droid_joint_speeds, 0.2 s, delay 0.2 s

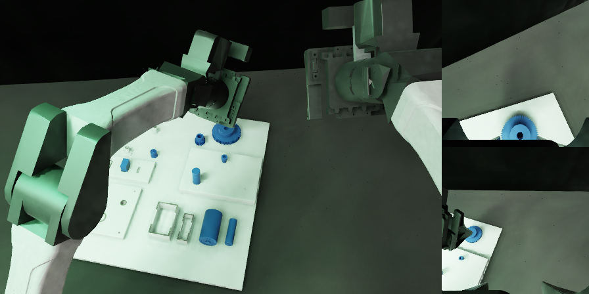R joints 0 72 71 -43 -1 1, 330 -248 215, 72 1 -69, 0 -100 -2, 70. L joints -36 130 108 -22 0 -1, 471 -89 68, 57 -42 -71, -57 -82 2, 46. Camera -121 -8 717, 62 -8 -78, -13 -99 0

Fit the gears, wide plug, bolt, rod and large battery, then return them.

[0.00, 0.00, 0.00, 0.00, 0.00, 0.00, 0.06, 0.00, 0.02, -0.04, 0.05, 0.00, 0.00, 0.38]
